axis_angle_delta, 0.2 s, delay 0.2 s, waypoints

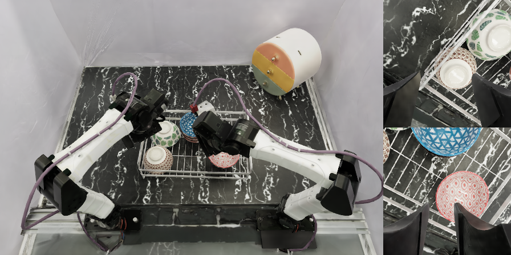R 210 -44 194, 57 24 -78, 49 -87 10, 36. L 236 196 198, 41 32 -86, 59 -81 -2, 71. Camera -194 8 960, 52 2 -85, 0 -100 -2

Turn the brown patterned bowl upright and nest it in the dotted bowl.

right position: 0.8 1.4 2.4; rotation: 0.95 0.06 0.29 15.6; gripper: 3.7
left position: -1.5 -3.2 0.2; rotation: -0.04 -0.10 -0.99 4.9; gripper: 7.1
